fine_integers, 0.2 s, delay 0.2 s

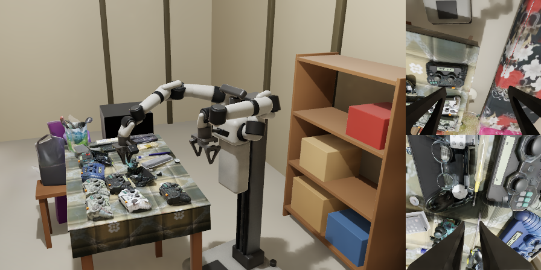R 569 -136 84, 0 0 -100, 100 5 0, 21. L 390 271 211, 0 0 -100, -1 100 0, 89. Base. Camera 1159 1436 816, -51 -79 -34, -84 55 0
56859,-13628,8413,21660,22742,-64,2131,38970,27075,21069,83,-31383,41,8910,0,0,0

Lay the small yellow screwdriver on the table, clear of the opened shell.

57140,-13333,6974,22644,21795,-65,2104,38991,27051,21076,87,-31383,51,8904,-7,-1,-2
